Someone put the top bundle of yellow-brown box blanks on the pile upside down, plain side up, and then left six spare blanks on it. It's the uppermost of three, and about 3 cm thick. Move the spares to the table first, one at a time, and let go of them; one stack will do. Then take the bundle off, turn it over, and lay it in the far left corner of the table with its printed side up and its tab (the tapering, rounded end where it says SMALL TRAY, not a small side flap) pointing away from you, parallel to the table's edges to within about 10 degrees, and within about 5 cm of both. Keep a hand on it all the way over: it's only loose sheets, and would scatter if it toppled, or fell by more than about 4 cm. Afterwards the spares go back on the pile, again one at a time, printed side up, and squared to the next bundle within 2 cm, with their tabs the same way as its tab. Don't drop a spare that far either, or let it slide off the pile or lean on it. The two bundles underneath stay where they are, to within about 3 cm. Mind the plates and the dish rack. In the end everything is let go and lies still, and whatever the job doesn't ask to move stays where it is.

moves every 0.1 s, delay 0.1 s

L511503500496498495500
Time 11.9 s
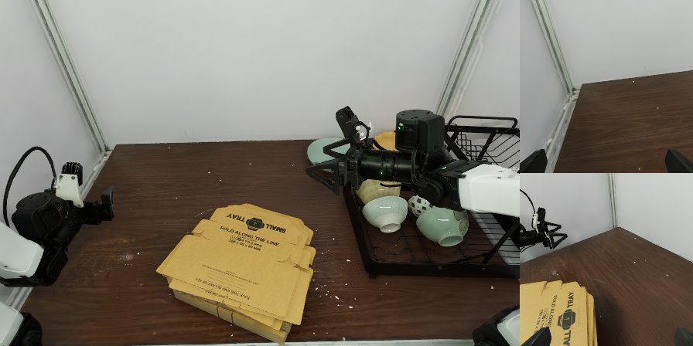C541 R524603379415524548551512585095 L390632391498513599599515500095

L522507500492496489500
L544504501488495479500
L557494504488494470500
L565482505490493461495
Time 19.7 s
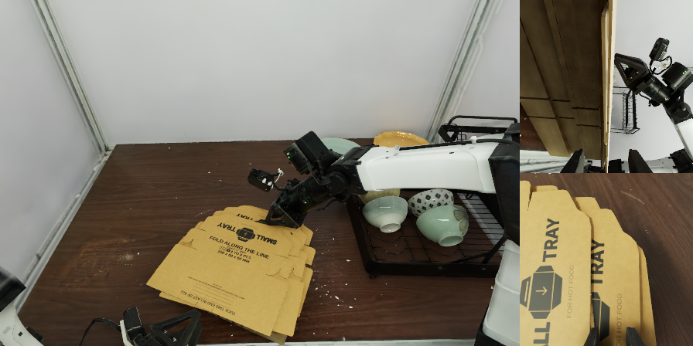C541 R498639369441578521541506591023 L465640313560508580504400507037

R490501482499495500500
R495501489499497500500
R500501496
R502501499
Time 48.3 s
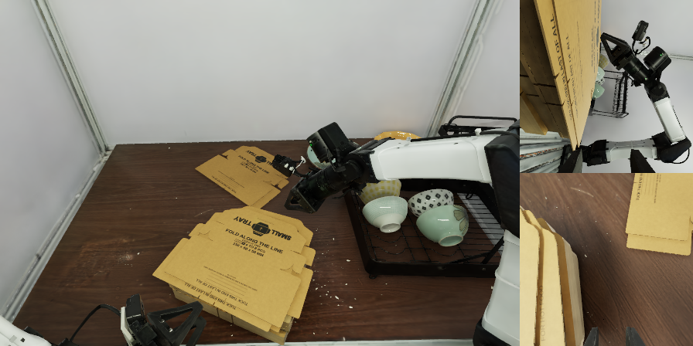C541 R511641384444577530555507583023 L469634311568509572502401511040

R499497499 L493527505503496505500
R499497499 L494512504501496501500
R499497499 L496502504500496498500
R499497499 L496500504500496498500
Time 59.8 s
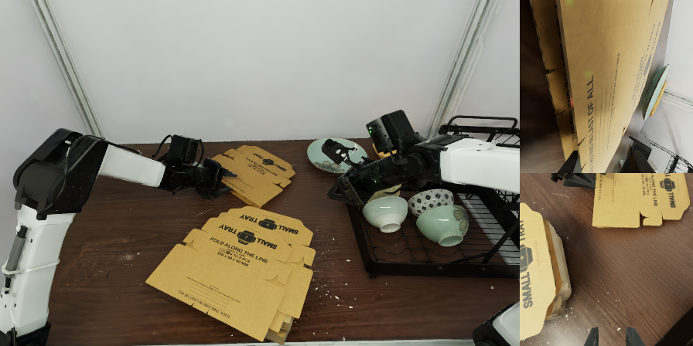C541 R535628380446573541566508575023 L471658420567560543538422549040

L487497473496502506500
L487488473501502502500
L485479472504502499500
L486470478508501497500
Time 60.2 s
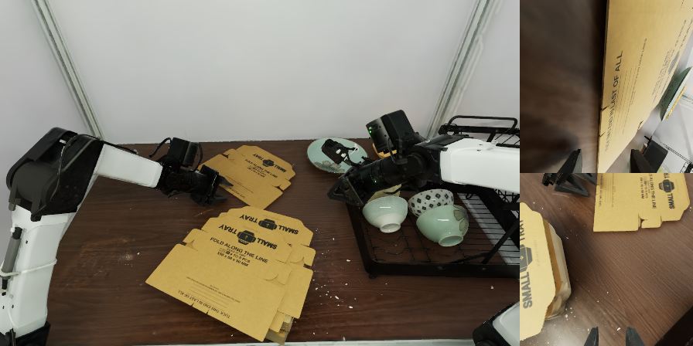C541 R535628380446573541566508575023 L468660414565565540541426553040

L491471486508501497500
L495475492507502497500
L497483496505502499500
L497490494
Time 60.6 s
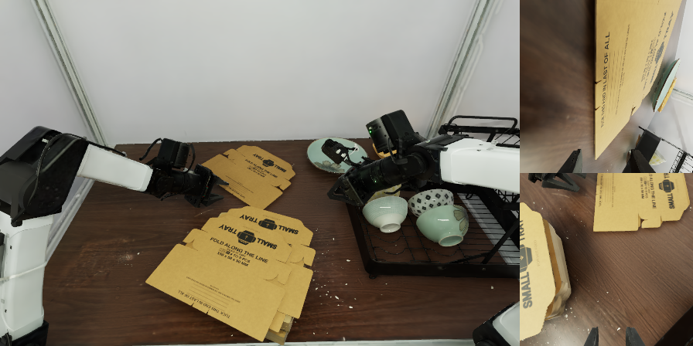C541 R535628380446573541566508575023 L467655412567560544539421548040

L496493492
L495493492
L496493493
L497493496
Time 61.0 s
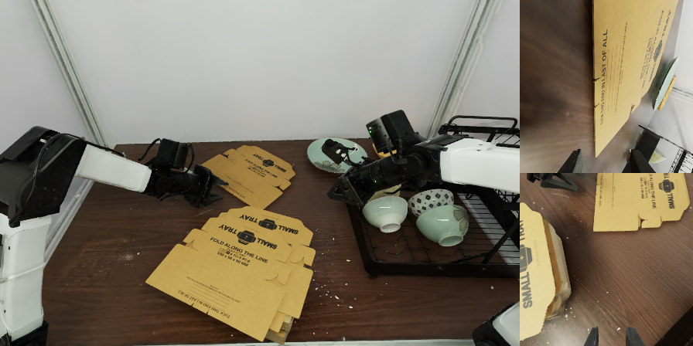C541 R535628380446573541566508575023 L466654410567560543540421547040

L498496498
L498502498
L498506498
L499506498
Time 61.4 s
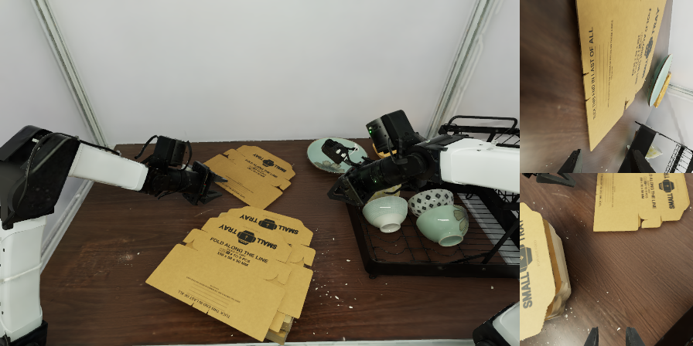C541 R535628380446573541566508575023 L466652410568559544540420545040

L499505499
L499505499
L499504499
L500504499
L500503500
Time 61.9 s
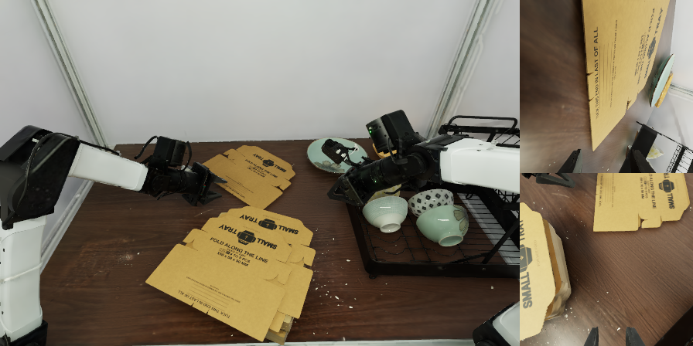C541 R535628380446573541566508575023 L466652410568559543540421546040

L500502500
L500502500
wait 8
L497488497500499499500
L494475494
L489445495505497495500
L485416496511495491500
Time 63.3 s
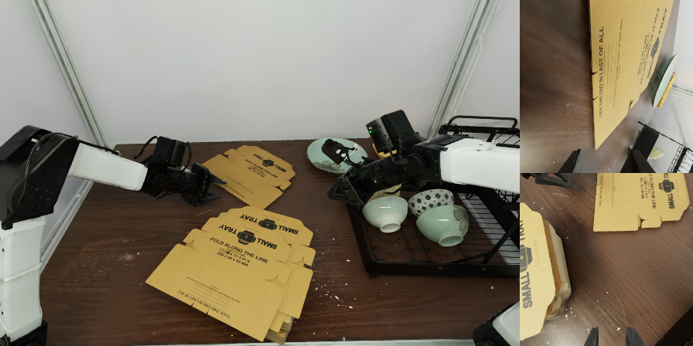C541 R535628380446573541566508575023 L465651409567561543540422548040

L484389490522491485500
L486378483530487481500
L490412458529486481500
L495444442525485483500
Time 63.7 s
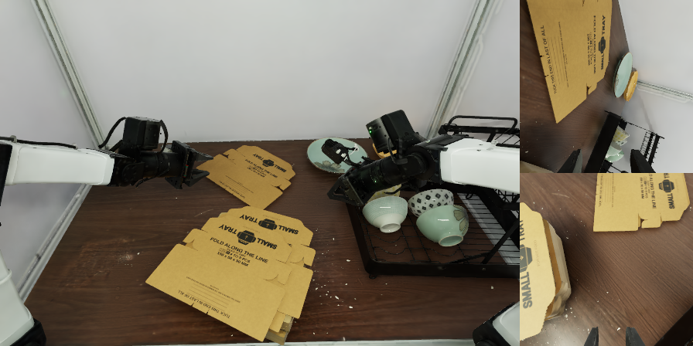C541 R535628380446573541566508575023 L458621403569540560525409532040

L500475427520486485500
L500486425518485487500
L494487430517483488500
L490486433517481488500
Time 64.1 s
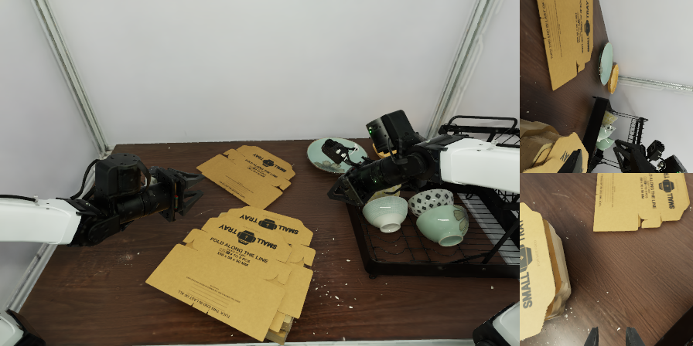C541 R535628380446573541566508575023 L460624375568529568518404523040

L489492433513481491500
L488501432509481494500
L490495432506483493500
L490488432505484491500
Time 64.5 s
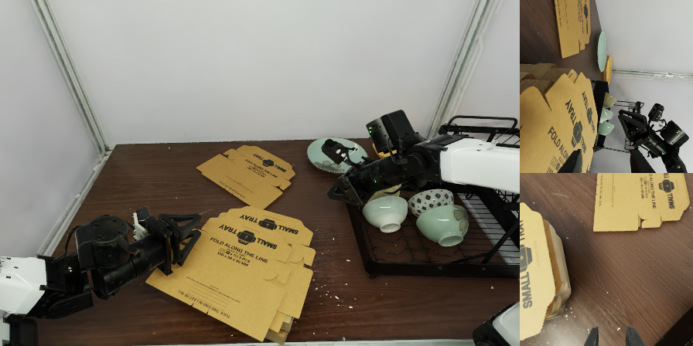C541 R535628380446573541566508575023 L462627347566520572515402514040

L499474427501489482496
L507468422497495475500
L514486423494502478500
L521498427493506480500
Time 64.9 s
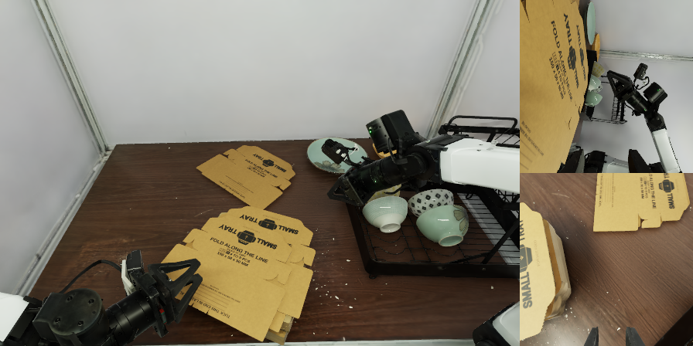C541 R535628380446573541566508575023 L468621318574510567501401513037

L516524455496503490500
L509539479499499497500
L500541500501495502500
L493541508503494506500
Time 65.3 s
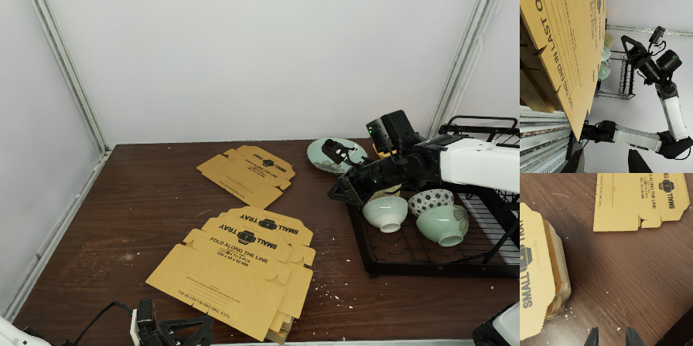C541 R535628380446573541566508575023 L473636306578512562507401511037

L491522509502494503500
L493508510500494499500
L493498516499492497500
L492497521500490497500
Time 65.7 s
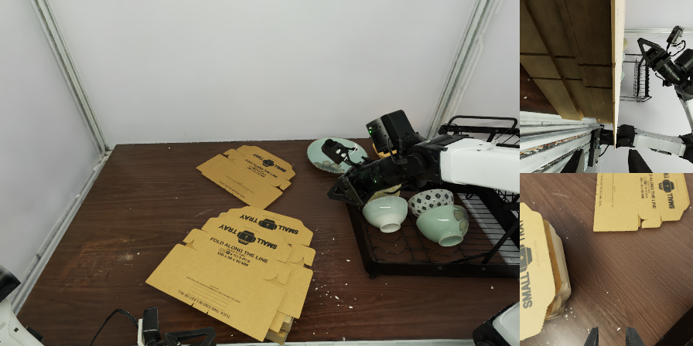C541 R535628380446573541566508575023 L472642307576514563511401510037

L490498525500489498500
L490498525500489498500
L490499523501490499500
L490499520501490499500
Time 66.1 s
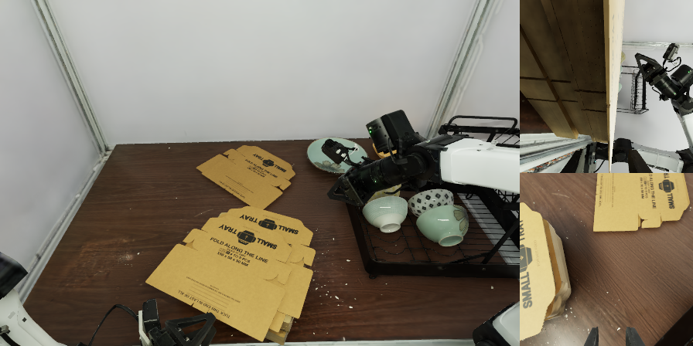C541 R535628380446573541566508575023 L471642314570514570509401511037

L491499515501492499500
L491500512501493500500
L492500509501495500500
L493501507501495500500
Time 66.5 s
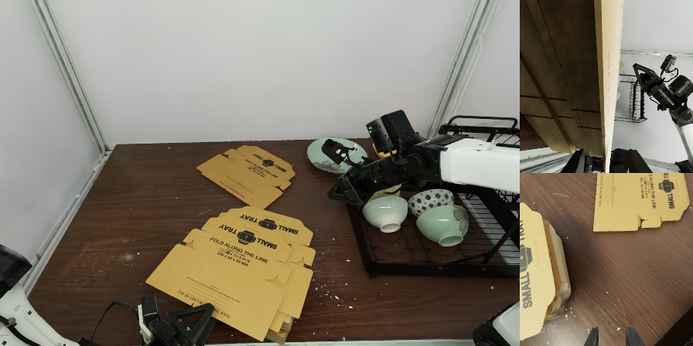C541 R535628380446573541566508575023 L471641317568514572508401511037

L493501506501496500500
L493500505501496500500
L493500505501496500500
L493501505501496500500
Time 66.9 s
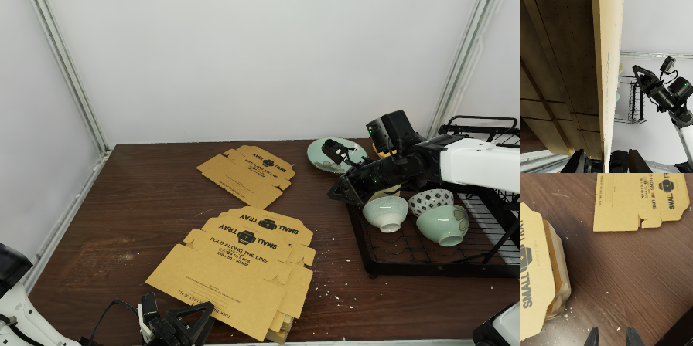C541 R535628380446573541566508575023 L470641317567513573508401511037

L494501504501497500500
L496501503
L498501502
hold
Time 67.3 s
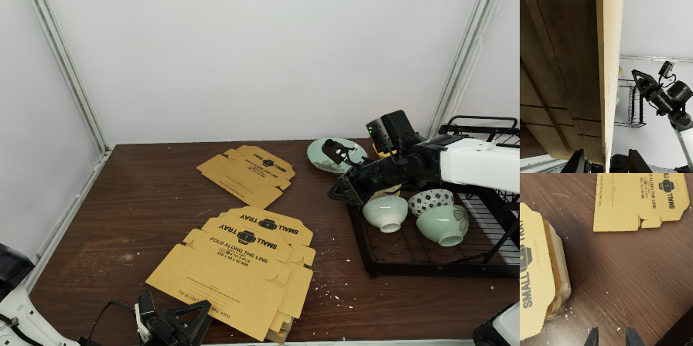C541 R535628380446573541566508575023 L469642318566513574507401511037

hold
hold
hold
hold
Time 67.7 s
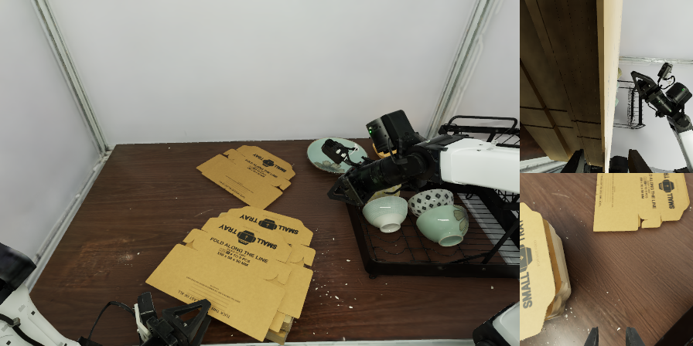C541 R535628380446573541566508575023 L469642318565513575507401511037

L500496499
L500492499
L500487499502500500481
L500482498502500499481
L500481498503500500470
L500480497504500500482
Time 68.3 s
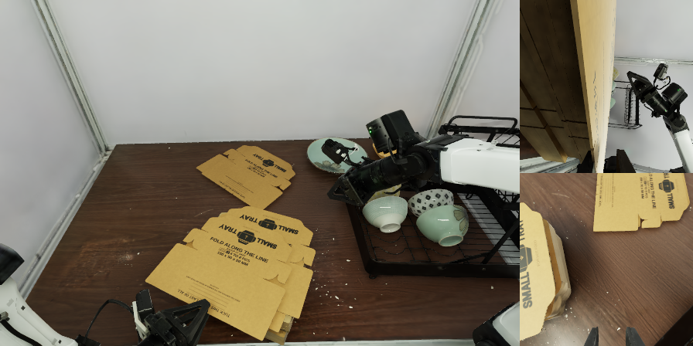C541 R535628380446573541566508575023 L468638318565511575505401510009

L501478497505501500492
L502478497505501500500
L508474501504505501500
L515470506503508502500
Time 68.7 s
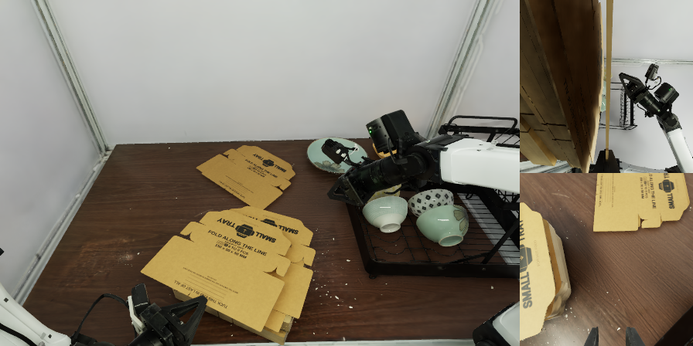C541 R535628380446573541566508575023 L468633319565508576505400506002

L521466523502513500500
L526466538501517499500
L525475552501519500500
L525482554502522500500
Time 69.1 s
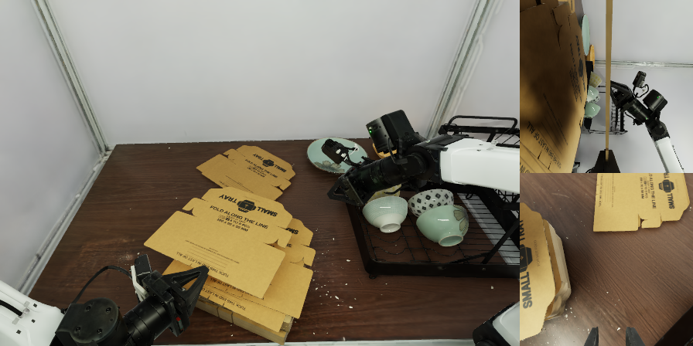C541 R535628380446573541566508575023 L468624335565506576503400505002

L523492558500521502500
L520497560499519503500
L520502563497518504500
L518505564495518504500
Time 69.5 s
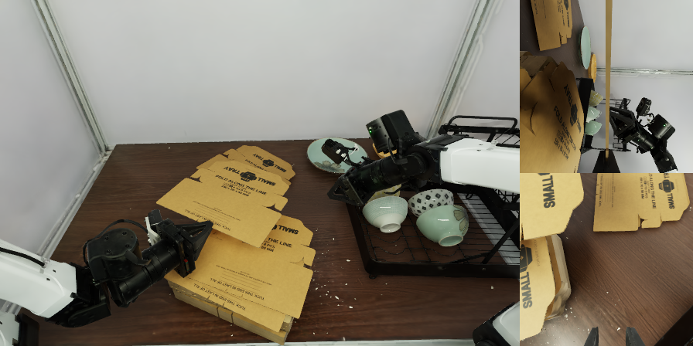C541 R535628380446573541566508575023 L467626360567511573507401508001

L516504565493518503500
L513502567492518503500
L511493570494518501500
L509487573496518500500
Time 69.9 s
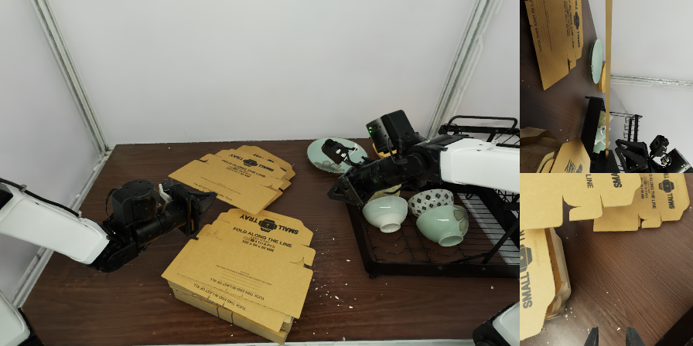C541 R535628380446573541566508575023 L466630387570520568512402516001

L508479578503516498500
L507472582510513496500
L509499563508512497500
L512526543505511499500
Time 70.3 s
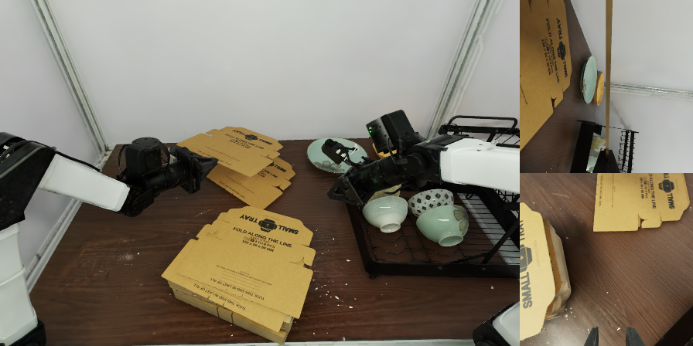C541 R535628380446573541566508575023 L464627416574517565511401513001

L515547516500511501500
L517550502499510501500
L515531498501509499500
L514512499504507498500
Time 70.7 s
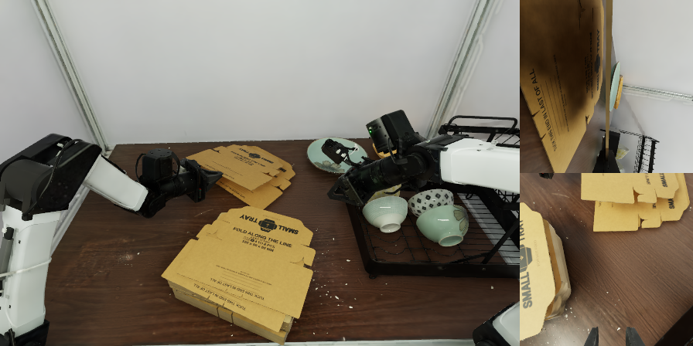C541 R535628380446573541566508575023 L465651419576527559517404522001

L513496500505506497500
L512493500503506497500
L512492499502506498500
L512491499502506498500
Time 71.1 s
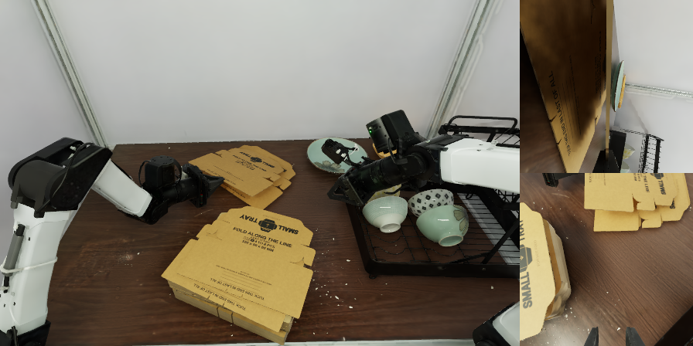C541 R535628380446573541566508575023 L465652419577524559516403519001

L511491499502505498500
L511491499502505498500
L510491499502505498500
L507492500502503498500
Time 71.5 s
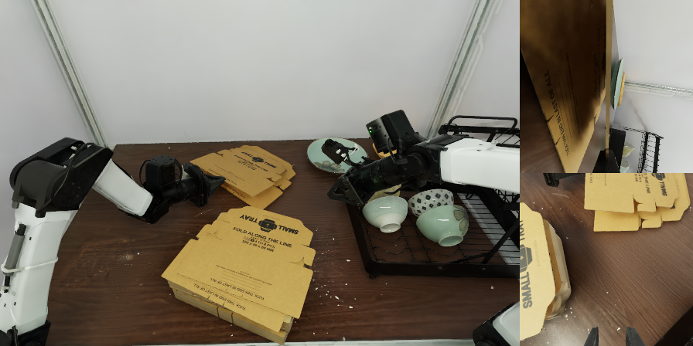C541 R535628380446573541566508575023 L466651419579523557516403518001

L504494500
L502498500
hold
hold
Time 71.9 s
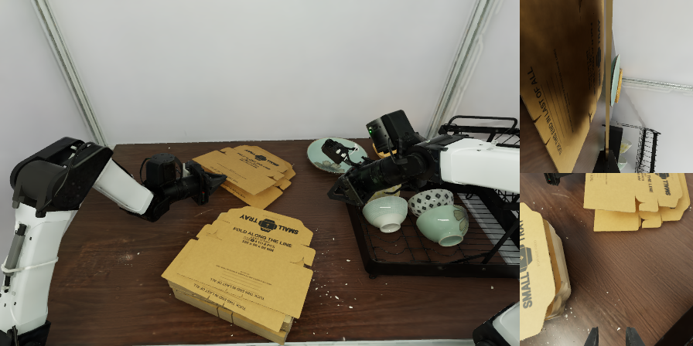C541 R535628380446573541566508575023 L467650419580522556515403517001

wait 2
L501498500
L501498500
L500503500
L500508500502500499500
L499511501
L499511501
L499506500
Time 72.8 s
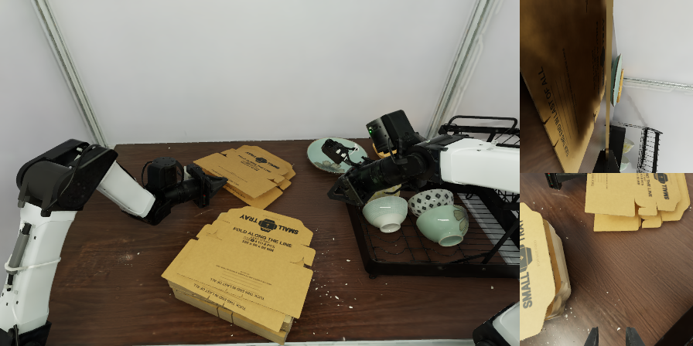C541 R535628380446573541566508575023 L468653419580521556515402516001

L499504500
L499503500492500506518
L499503501485499512518
L500506502478499518531
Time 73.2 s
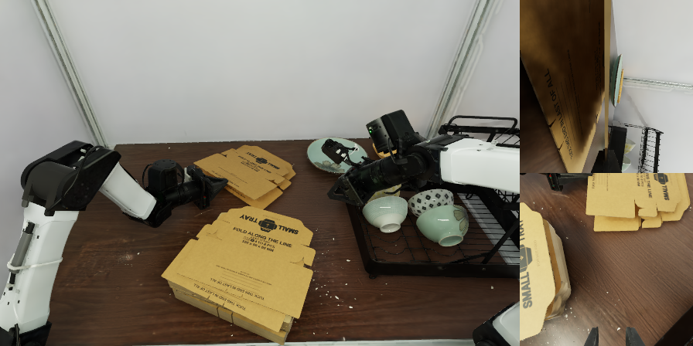C541 R535628380446573541566508575022 L468657419580526555517404520018

L501500502477500521517
L501496501478500521516
L498502497477500522507
L491509489478500520500
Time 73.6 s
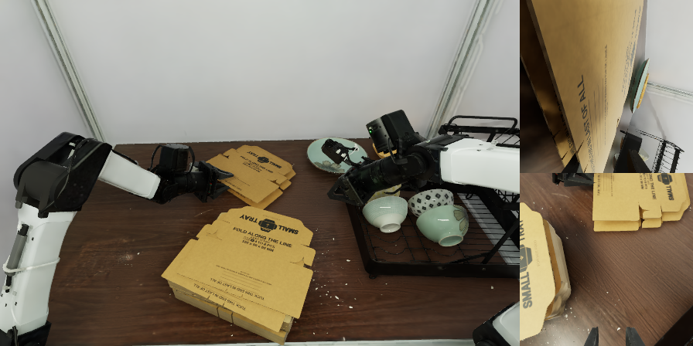C541 R535628380446573541566508575022 L471656423574547548532413537039

L487511483479500519500
L483509479485500514500
L482504479490500510500
L482495479496500505500
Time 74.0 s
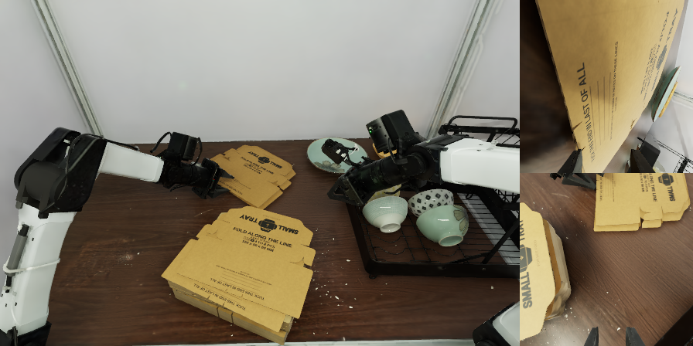C541 R535628380446573541566508575022 L469660421567563539542424550040

L481486479501500501500
L480476478504500498500
L481466482508500496500
L486466490508500495500
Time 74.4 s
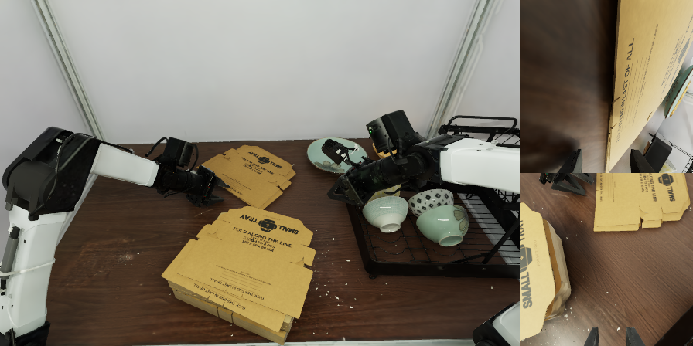C541 R535628380446573541566508575022 L466660414566565538543426551040

L489471497507500496500
L491479501505500497500
L491487499
L491490497
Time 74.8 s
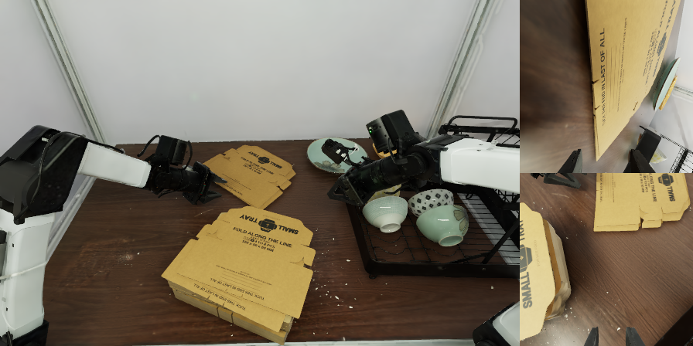C541 R535628380446573541566508575022 L465655414568560541541422547040

L491490496
L492490497
L495490499
L499493499
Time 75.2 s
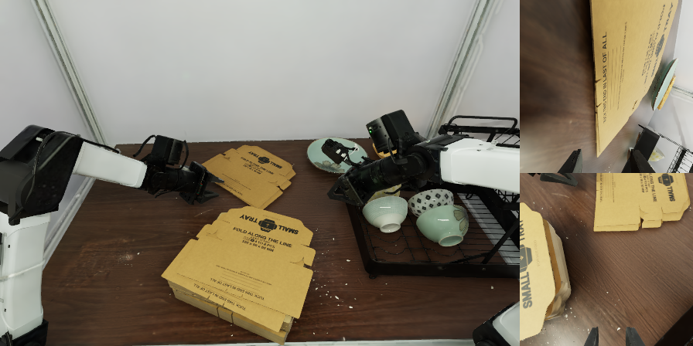C541 R535628380446573541566508575022 L463653413568559542540421546040

hold
L500505497
L500506498
L500505499
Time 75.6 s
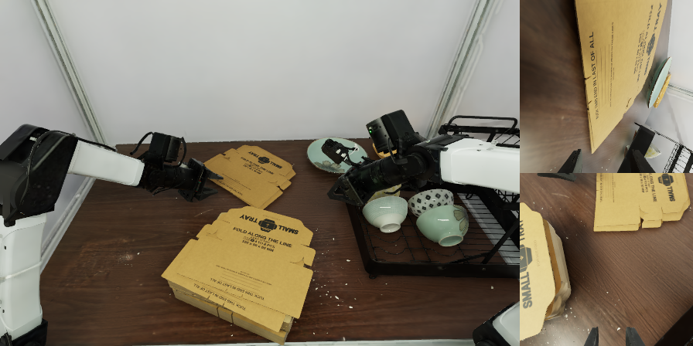C541 R535628380446573541566508575022 L463652413569559543540420545040

L500504499
L500504499
L500504499
L500504499
L500504499
L500504499
R485506500500498499500 L496489497500499500500
R471512501499495498500 L493475495500498500500
R455519503498491496500 L486445498507493496500
R444524505496488495500 L481413503515488492500
R450519507498491496500 L477390497526480486500
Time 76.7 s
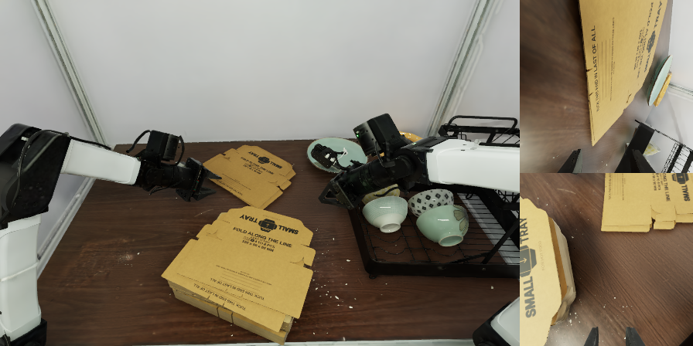C541 R526633380445576534561508579022 L461644410569557545538419545040

R459513506499493498500 L476380491534473481500
R476507504500497499500 L480413465533471481500
R485503504 L487443447529472482500
R491506504 L493471432524474483500
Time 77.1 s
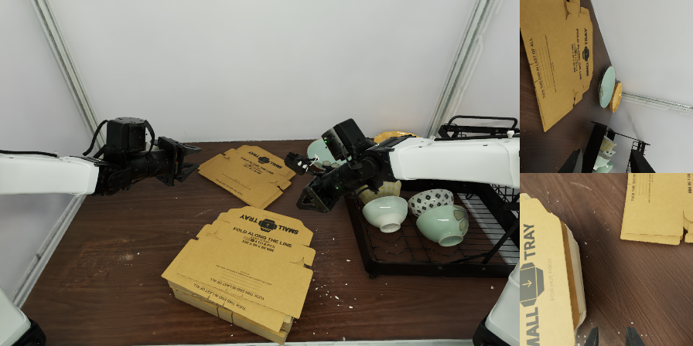C541 R518637381445578530557508582022 L455619398563533571520405526040

R493511502 L491481429522473483500
R493515502 L488481431520473484500
R494519500 L486481430519473484500
R496520498 L488491429513477488500
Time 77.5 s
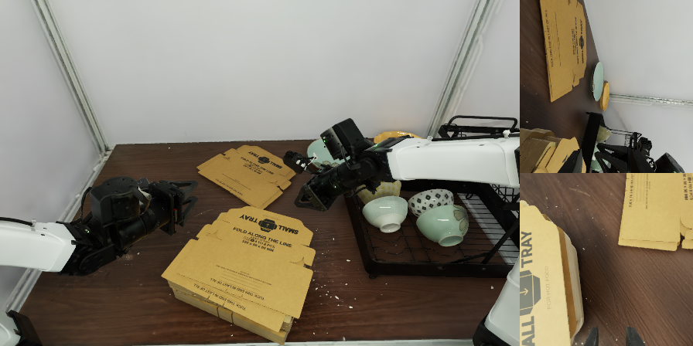C541 R517637383444576532557507582022 L457623370555518582512402514040

R497519496498499498500 L489505427508479493500
R497516496 L490505428504482494500
R497514496 L491500429503484494500
R497513495498499498500 L498489427499489486500
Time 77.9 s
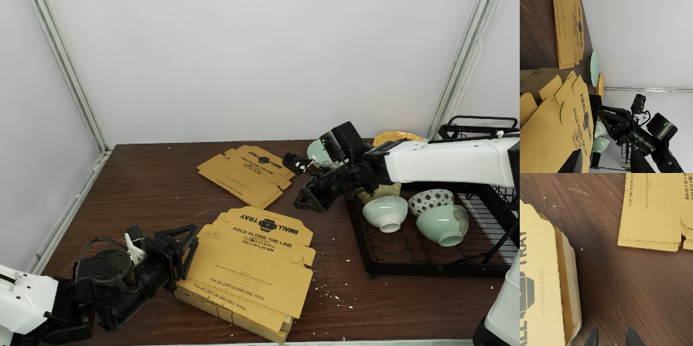C541 R517638383444576533557507582022 L462626341553512584510401508040

R498512495498499497500 L505483423496494480500
R498512494498499497500 L515492426494500479500
R498510495498499497500 L526500430493505480500
R499507495498499498500 L519528457497501491500
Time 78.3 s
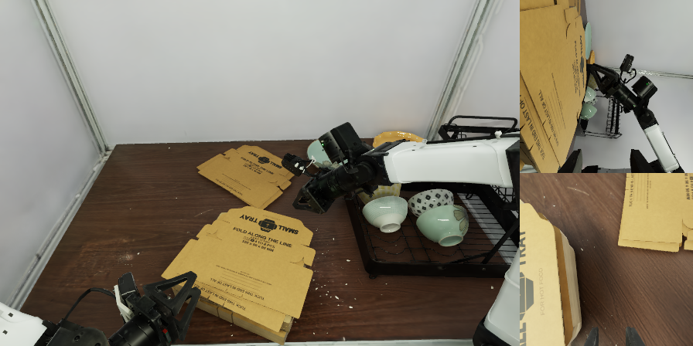C541 R516639383444576533557507582022 L468625315562507578497401511040

R499506496498499498500 L509543480500498498500
R499506496498499498500 L500543499503495503500
R499506495498499498500 L495538506504494505500
R499506495498500498500 L493521506502495503500
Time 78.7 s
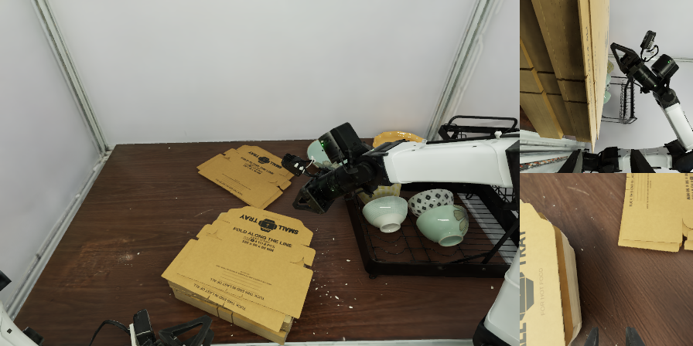C541 R516639383444576533557507582022 L471640309564509576505400507040

R499506496498500498500 L493509506502495500500
R499506496498500498500 L494501506501495499500
R500505497 L494501506501495499500
R501504498 L493502506501495500500
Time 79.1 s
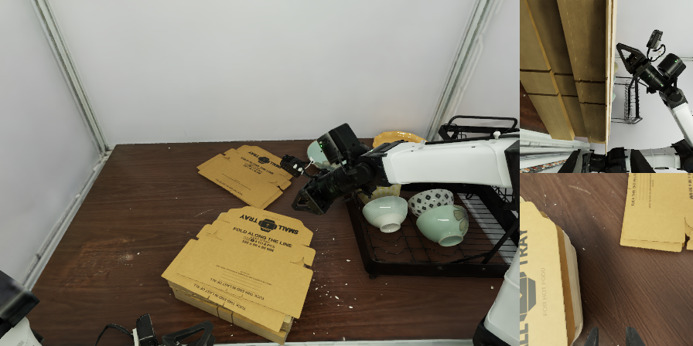C541 R516640382445577532556507582022 L471642309564509576504400507040

R501502499 L493502506502495501500
L494503506501495501500
L495503505501496501500
L497503503
